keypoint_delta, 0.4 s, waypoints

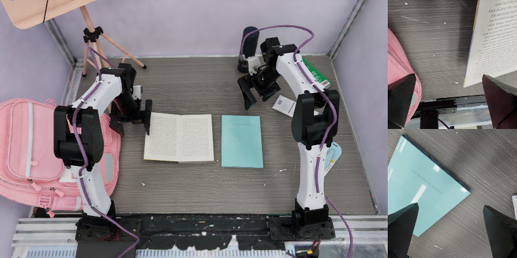R 207 874 608, -33 94 11, 80 21 57, 85. L -228 881 493, 9 100 -3, 100 -9 2, 86. Camera 967, -2 87 49, 100 2 0

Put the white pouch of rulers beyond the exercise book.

R552492509521515488507493525 L497486495503500504494499505
